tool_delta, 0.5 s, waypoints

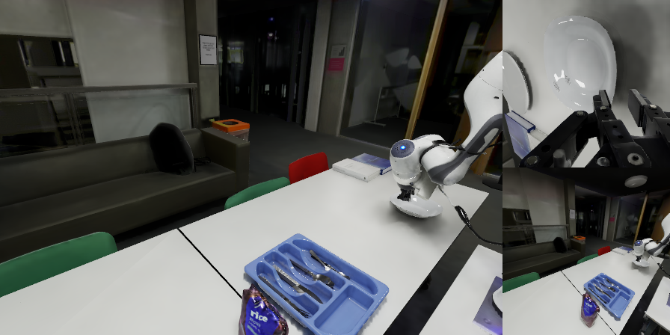R 684 512 961, 52 74 43, -58 67 -45, 27. Camera 654, 1 38 92, 100 -3 0

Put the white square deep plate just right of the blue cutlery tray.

R476528566519506503499
